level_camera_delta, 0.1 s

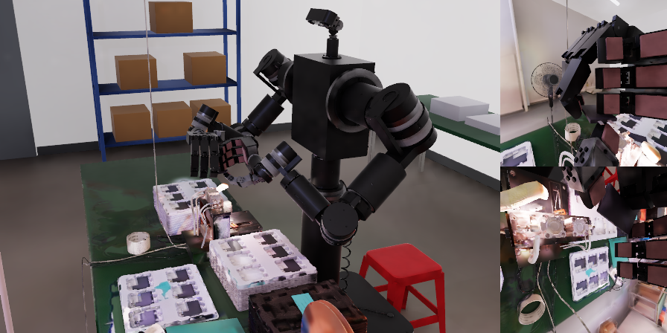R -135 651 1746, 83 32 -46, -52 15 -84, 62, tips -34 89 160, -5 167 191, -27 174 154, -25 194 127. L -105 642 1727, -30 86 41, 55 51 -66, 11, tips -18 -99 157, -34 -109 130, -37 -127 106, -34 -141 77. Camera 985, 0 34 94, 100 0 0

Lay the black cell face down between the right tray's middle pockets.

R500500500500500500499t500500500i500500500r501500500 L510499499500500500499t501500500m500500500r500501499
